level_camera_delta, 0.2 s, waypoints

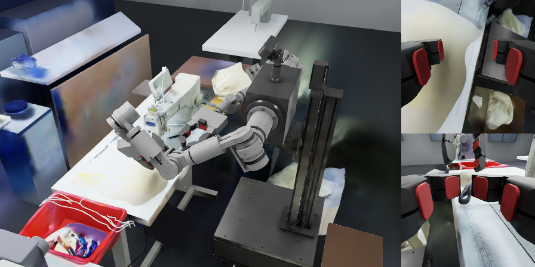R -84 1141 1547, -58 19 -79, -80 1 60, 3. L -178 1135 1405, 34 81 48, 94 -29 -18, 106. Camera 1363, 0 56 83, 100 0 0

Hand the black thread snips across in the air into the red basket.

R500500500500500500497 L506497518514514503500
